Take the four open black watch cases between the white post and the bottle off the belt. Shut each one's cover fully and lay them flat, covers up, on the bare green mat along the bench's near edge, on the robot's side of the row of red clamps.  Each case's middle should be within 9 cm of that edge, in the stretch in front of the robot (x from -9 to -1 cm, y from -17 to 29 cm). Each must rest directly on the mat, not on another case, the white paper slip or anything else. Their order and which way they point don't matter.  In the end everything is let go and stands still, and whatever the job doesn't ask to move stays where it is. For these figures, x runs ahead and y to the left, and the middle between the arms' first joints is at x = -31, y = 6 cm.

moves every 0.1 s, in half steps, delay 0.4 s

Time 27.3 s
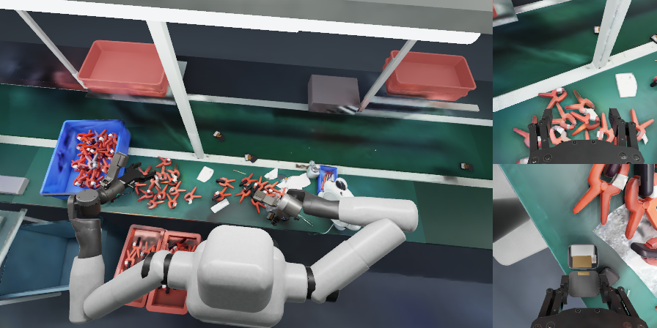C566 R541769300494600503551500586038e609660280 L403729346539558572588499453073e383713222

R502514506482498467490
R502514506482498467490
R500508506489500483514
R500504508498500496513e470488508
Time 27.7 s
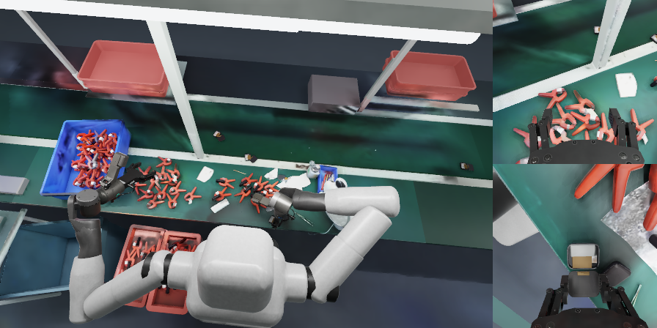C566 R544775296511599490553502585038e599661291 L403729346539558572588499453073e383713222

R502502502500500500509e486488501
R502500504
hold
hold
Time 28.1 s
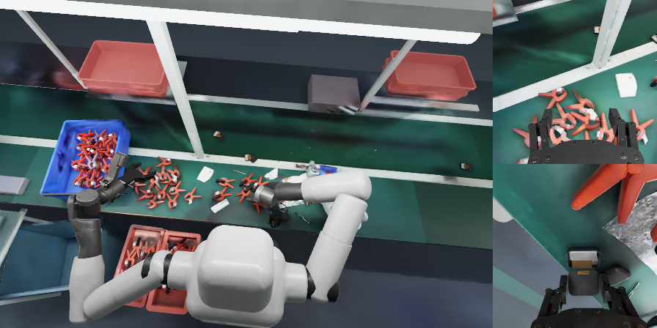C566 R544776297527594480553503585044e582659300 L403729346539558572588499453073e383713222

hold
R513494491502500502500
R523490485504500504500
R527488482504500504500
